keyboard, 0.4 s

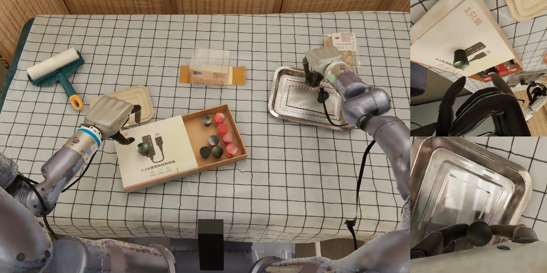R 296 814 551, -16 99 -4, -18 1 98, 23, tips -1 97 113, -16 119 140, -25 79 102, -36 79 79, -53 78 71. L -191 744 357, 67 74 -8, 27 -15 95, 39, tips 35 90 118, 61 123 134, 54 77 86, 61 79 67, 72 81 52. Camera 860, -1 91 41, 100 2 0

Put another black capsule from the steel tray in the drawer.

R> a73 r34 s37 q8 x23 L> a1 f1 w2 i3 q1 j5 z8
